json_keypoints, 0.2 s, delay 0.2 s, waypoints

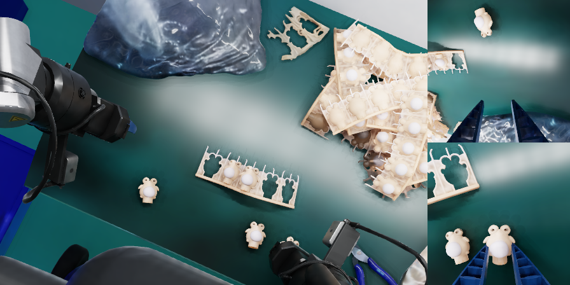R 196 -146 25, 25 26 -93, -17 -94 -30, 25. L 276 192 125, 9 -37 -92, 1 93 -37, 32. Camera 169 -17 1073, 15 7 -99, 41 -91 0
{"right": {"points": [166.2, -176.3, 137.5, 200.0, -124.5, 32.3, 192.4, -166.9, 18.6]}, "left": {"points": [266.0, 236.4, 236.3, 276.6, 215.9, 115.8, 276.1, 168.0, 134.9]}}

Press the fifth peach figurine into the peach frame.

{"right": {"points": [176.4, -181.6, 160.9, 207.3, -142.4, 51.3, 203.8, -161.2, 45.4]}, "left": {"points": [267.7, 236.6, 236.5, 276.5, 215.4, 116.0, 276.3, 168.5, 134.8]}}
